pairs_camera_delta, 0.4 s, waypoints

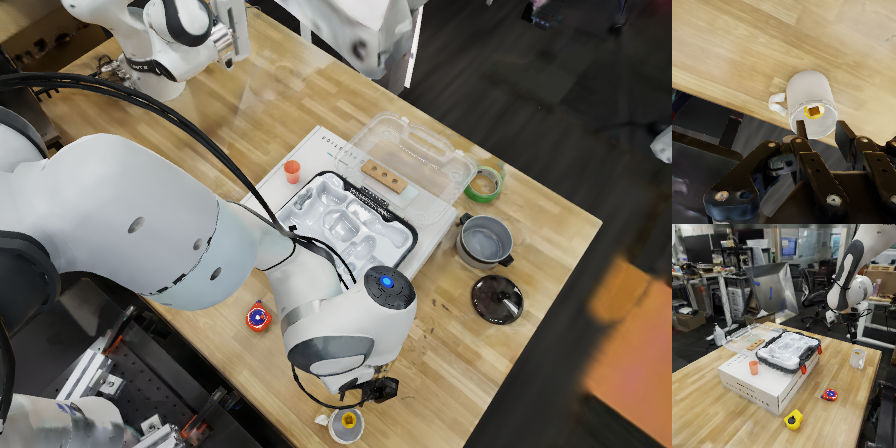R 30 318 791, -11 69 72, 97 24 -9, 33. Camera 1001, 1 -45 -89

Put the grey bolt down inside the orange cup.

position x=-43 y=-151 z=+13 rotation rx=+18.6 ry=-16.0 rz=-16.4 grip=+1
